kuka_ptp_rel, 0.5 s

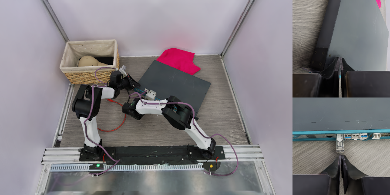R joints 63 132 96 -63 64 102, 308 -4 36, 76 -47 -44, -53 -85 -1, 0. L joints -15 115 58 28 28 -43, 445 80 57, 62 -65 -43, -13 -63 77, 0. Camera -174 6 951, 50 2 -87, -1 -100 -3

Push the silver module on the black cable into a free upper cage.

R: PTP_REL {A1 -2.50, A2 0.12, A3 0.28, A4 1.88, A5 0.28, A6 -2.64}
L: PTP_REL {A1 -0.14, A2 0.04, A3 0.06, A4 0.02, A5 -0.12, A6 -0.08}
